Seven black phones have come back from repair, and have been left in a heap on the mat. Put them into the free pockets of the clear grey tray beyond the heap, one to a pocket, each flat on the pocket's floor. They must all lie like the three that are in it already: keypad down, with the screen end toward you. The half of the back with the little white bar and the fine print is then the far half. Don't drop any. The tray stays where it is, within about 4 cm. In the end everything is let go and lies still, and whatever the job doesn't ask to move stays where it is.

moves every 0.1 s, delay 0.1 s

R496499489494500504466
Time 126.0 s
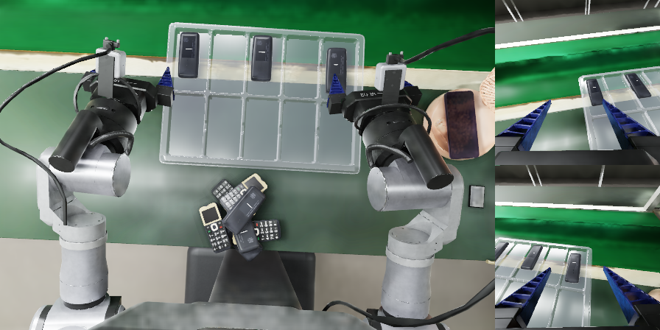C587 R560679312489556582599502512104e568646191 L449681315513557581599502483104e437647195

R492497478487501508466
R497491478487496509479
R501488480490491509500e551488509
R504490478488492507500e552486511
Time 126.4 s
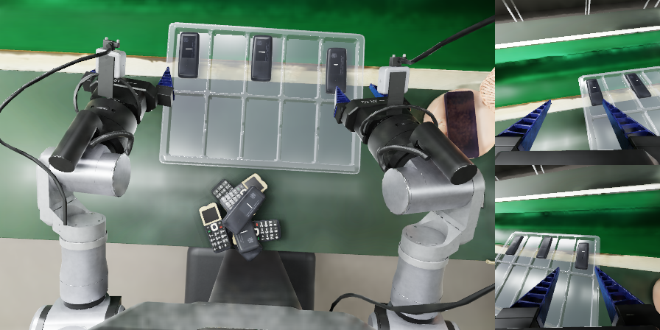C587 R556678303478566572598516515070e572645193 L449681315513557581599502483104e437647195

R498492475485493506500
R492490475485495506500
R491491475484497504500
R485493475483500503500
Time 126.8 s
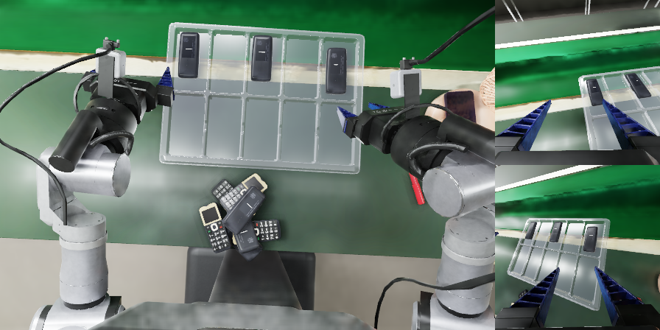C587 R554675291465579550594531517070e586641200 L449681315513557581599502483104e437647195

R482493476483502501500
R477495475483503500500e508493525
R474496476484505500500e508492525
R475500475484507498500
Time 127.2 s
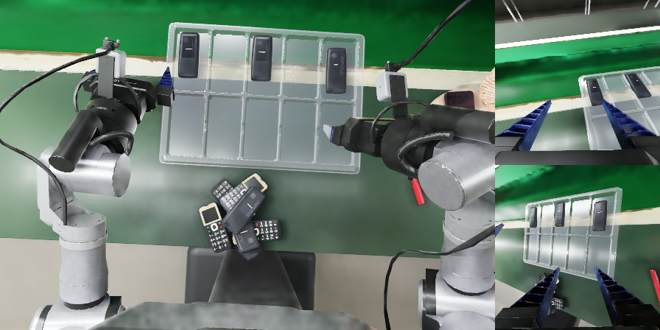C587 R546674282465588534593535504070e588639208 L449681315513557581599502483104e437647195

R472500475485508499500
R471501476487509500500e504492520
R472503475487510499500e510489519
R484502484492505499500
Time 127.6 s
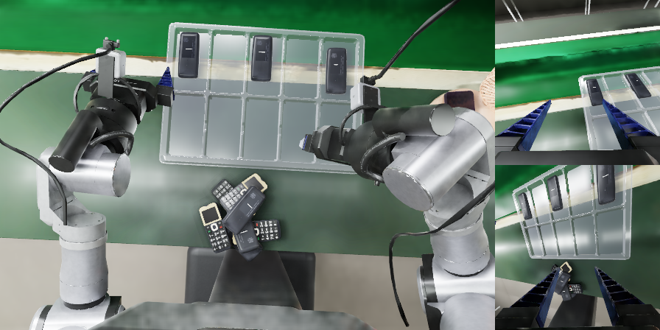C587 R535674272469593518592534482070e587638216 L449681315513557581599502483104e437647195

R483503484494505500500
R479505478491511501500
R479504480493508502500e501498504
R481505481494507502500e504498500
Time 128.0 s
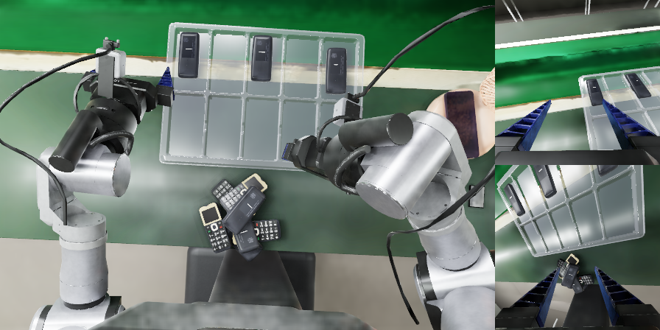C587 R526676263470595510588532466070e586638218 L449681315513557581599502483104e437647195

R479506477494509503500
R480506478494508504500
R480507476495509505500e504502486
R480508477496510505500e509500485
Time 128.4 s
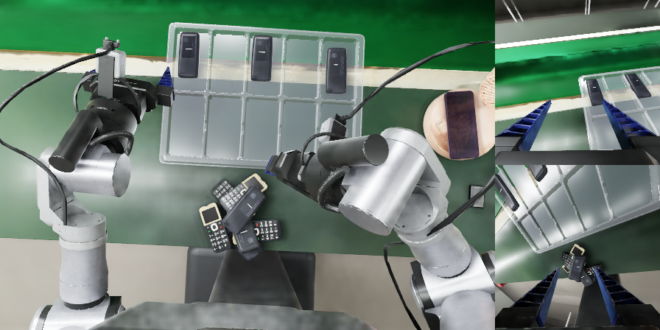C587 R519678256466594507582533453070e586639215 L449681315513557581599502483104e437647195

R483509476497508505500
R490505486498505503500
R490502488496503503500e508495502
R489500490495502503500e510493509
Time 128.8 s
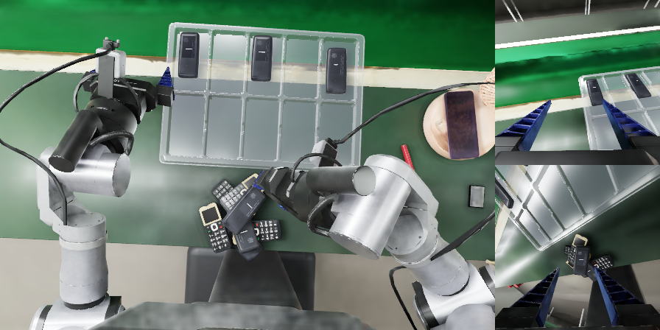C587 R512680248461592507574536443070e588639210 L449681315513557581599502483104e437647195

R491501490496501502500
R492501491497501502500
R493501492497501502500
R494501494497501502500e507494507
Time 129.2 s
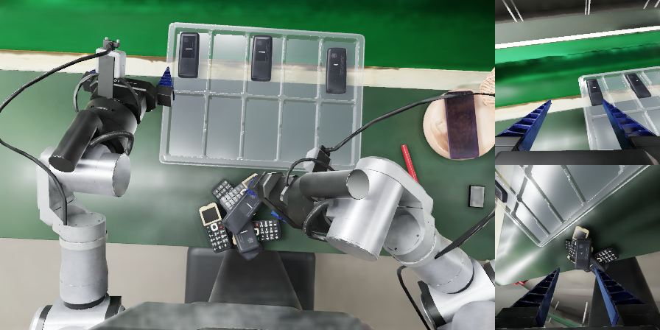C587 R509681245459591503572535440070e589638211 L449681315513557581599502483104e437647195

R494501494497501501500e509493509
R496501495498501500500
R495500494497501501500
R496500496
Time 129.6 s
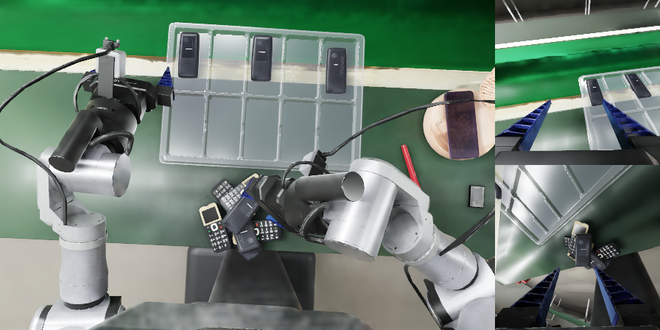C587 R507681243457590500571534438070e591637213 L449681315513557581599502483104e437647195

R498500498e505497503
Re505496503
hold
hold
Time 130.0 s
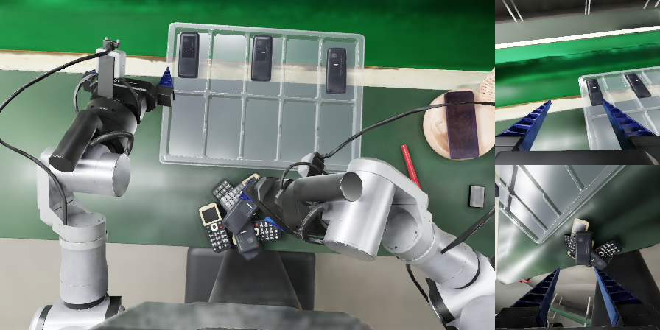C587 R506681242457590499570533437070e592636214 L449681315513557581599502483104e437647195

hold
R500515500497499505500
R500528500494498508500
R505525501494501504500
R503520502496501503500
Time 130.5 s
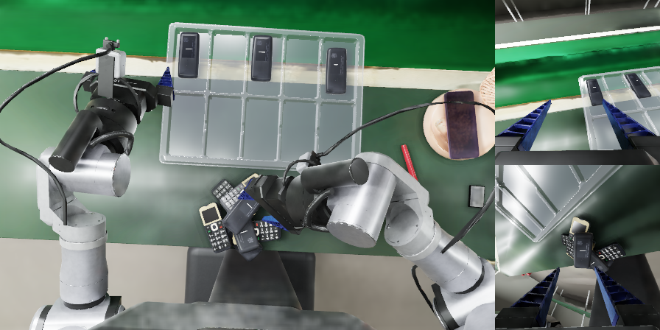C587 R506688242450586494569535437070e593636210 L449681315513557581599502483104e437647195

R501520501496499505500
R502521501495500504500
R502516502496500503500
R501509501
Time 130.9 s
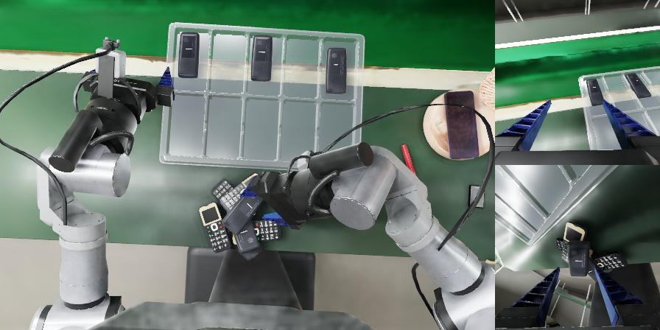C587 R506694242445583489568536436070e593636209 L449681315513557581599502483104e437647195

R499507501
R497507501
R497508500
R497507500
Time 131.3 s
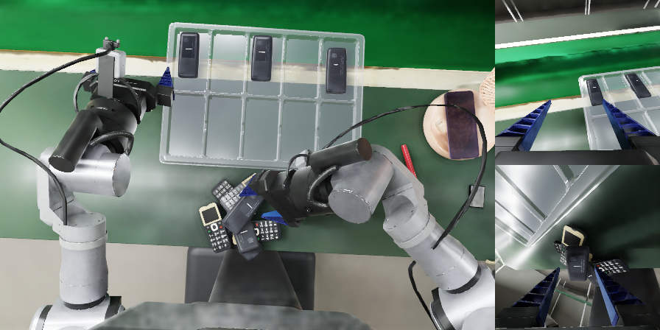C587 R506697243444582488567536436070e592637209 L449681315513557581599502483104e437647195

R497507500
R497507500
R497506500
R498503500500500500460
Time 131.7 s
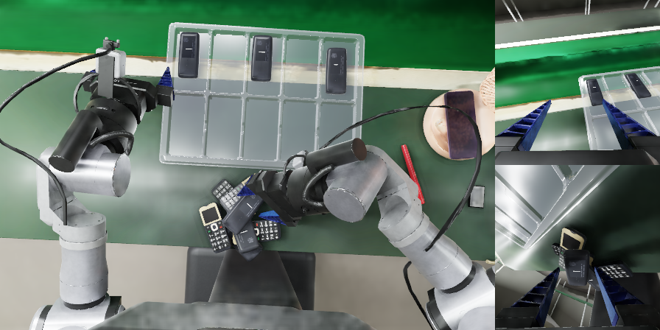C587 R504700243444582488567536436070e591638209 L449681315513557581599502483104e437647195

R500501501500500500460
R500500501500500500473
R500500501500500500483
R500500501500500500483
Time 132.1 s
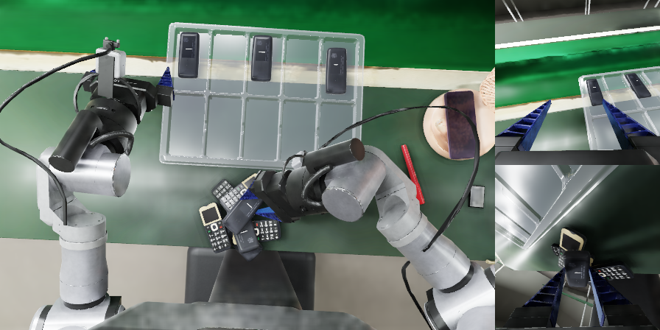C587 R504701243444582488567536436047e591638209 L449681315513557581599502483104e437647195

R500500500500500500483
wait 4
R503483501
R506467502
R507460506502495498490
R506462506502490495490
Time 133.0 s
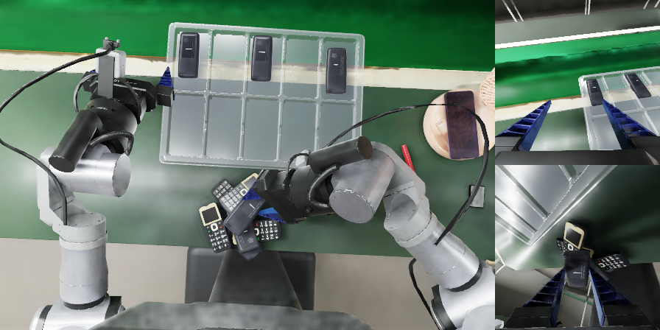C587 R506693243445583487568535436047e592636212 L449681315513557581599502483104e437647195

R510478519502488494490
R515495530502488493490
R517504532501490493490
R516505530501490493490
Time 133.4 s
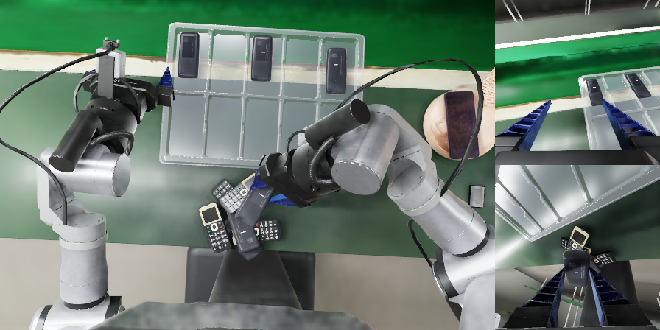C587 R511686251455587480581530449047e591632226 L449681315513557581599502483104e437647195

R517507531501490492490
R516506531501491492490
R516507530501491492490e490479532
R517508530502490492490e490477531
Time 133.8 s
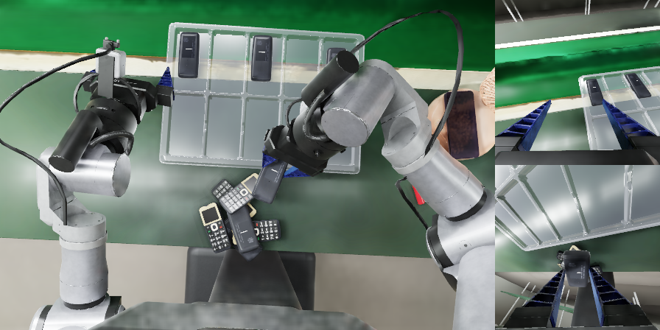C587 R518688264469592476591521464047e585625239 L449681315513557581599502483104e437647195

R518508529503490493490
R518510527503490493490
R518512526503489493490
R516511523503491494490
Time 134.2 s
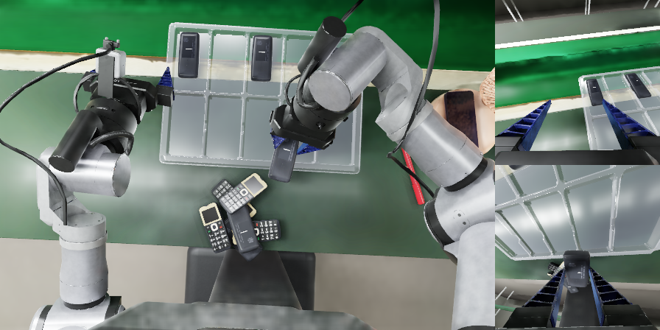C587 R525692274480595476596514478047e581619248 L449681315513557581599502483104e437647195

R513509519502494495490e488486514
R510507517501495496490e489487513
R509506515501496496490
R506505511500497497490
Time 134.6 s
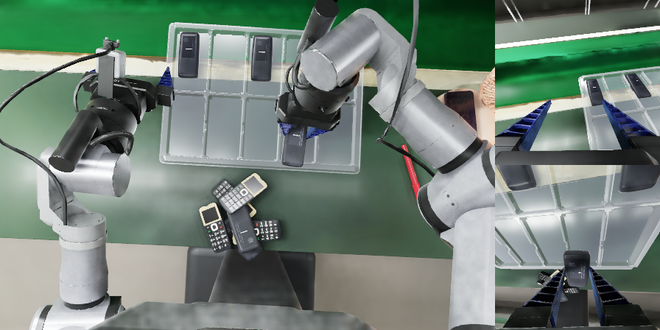C587 R530695282489597477599508488047e576615253 L449681315513557581599502483104e437647195

R505504509500497498490
R505503508501498498490
R505503507
R504503507500498498490
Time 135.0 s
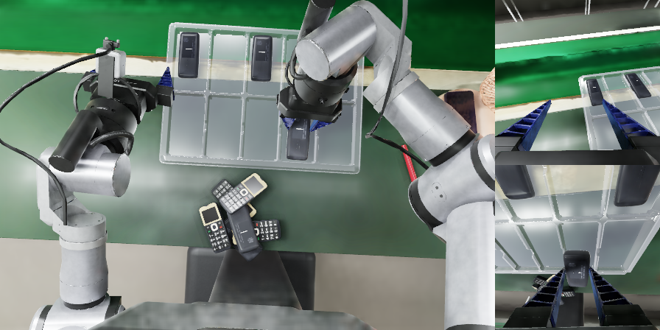C587 R532697285492597477599506492047e573613255 L449681315513557581599502483104e437647195

R504503507e493492506
R503502506501498498490e495492505
R505501505
R503500502
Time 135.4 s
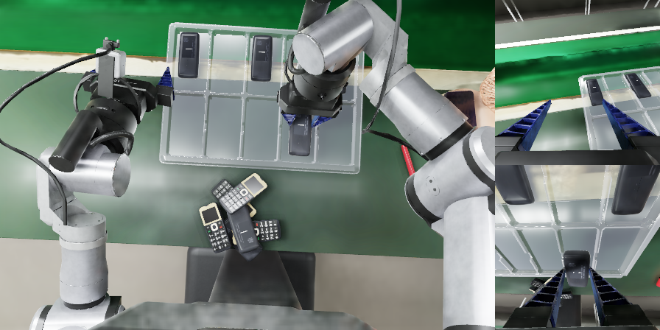C587 R533698287495597477600504494047e571611257 L449681315513557581599502483104e437647195

hold
hold
hold
R501513500499500501490 L495500498496495496466
R501525500498500503490 L490499496492490492466
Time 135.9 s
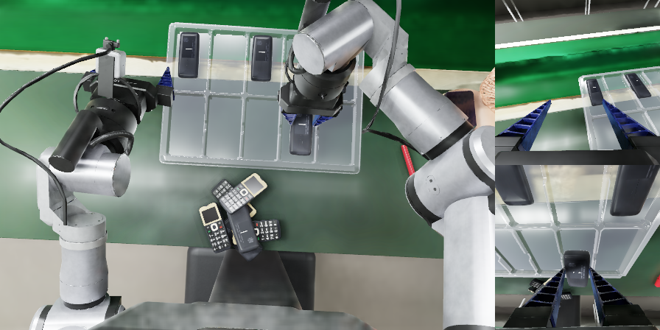C587 R533699288494597478600505495047e569612257 L449682314512559580599500485091e435647196

R502525498 L487493497490493489479e476497517
R502518498 L487491497488499488500e456491522
R500511498 L483492495487499491500
R501508498 L485493494486496490500
